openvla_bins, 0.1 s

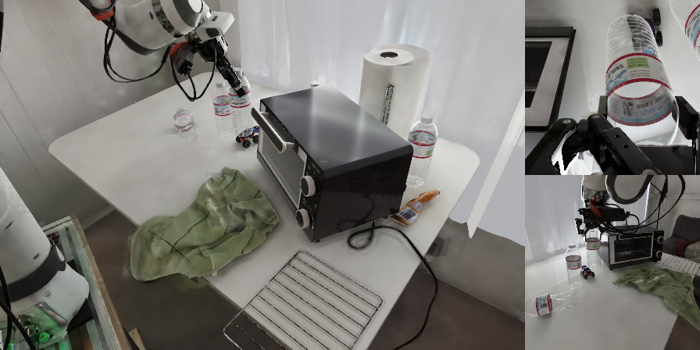R -69 -241 963, 44 62 65, -33 -56 76, 63. Camera 608, -7 -78 -62

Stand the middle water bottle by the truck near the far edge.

130 122 135 128 128 128 68
